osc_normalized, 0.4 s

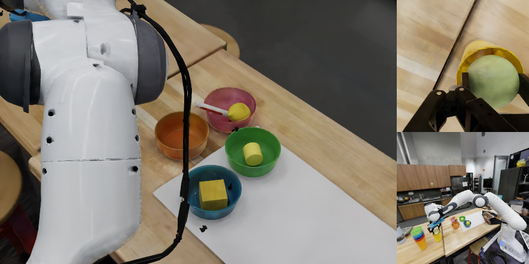R 487 573 143, -1 -1 -100, -25 97 -1, 60. Camera -161 -266 965, 56 42 -71, 60 -80 0

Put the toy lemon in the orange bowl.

[0.000, 0.001, 0.000, 0.005, 0.007, -0.010, -0.67]
